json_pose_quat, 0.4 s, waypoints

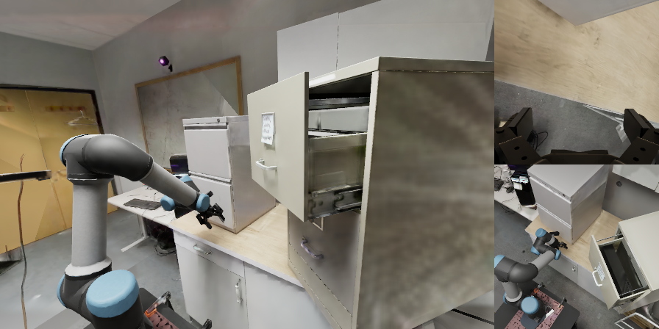R 521 92 133, 26 -47 -85, 28 -80 53, 85. Camera -163 -590 669, 80 55 -23, 55 -83 -6
{"arm": {"position": [0.521, 0.092, 0.133], "rotation": [0.263, 0.945, 0.171, 0.089], "gripper": 0.085}}

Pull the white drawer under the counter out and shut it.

{"arm": {"position": [0.518, 0.193, 0.043], "rotation": [0.372, 0.845, 0.364, 0.121]}}
